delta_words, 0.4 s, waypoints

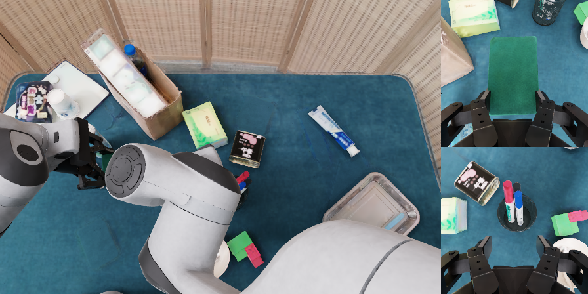R -13 670 151, 31 94 14, 35 2 -93, 60. L -253 688 214, 46 88 10, 21 0 -98, 54. Camera 865, 2 93 36, 100 -2 0

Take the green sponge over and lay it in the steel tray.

R left 17 up 55 away 24 tipnear 3 cw 9 tipleft 24 open 24 L right 31 up 12 near 8 cw 4 close 40
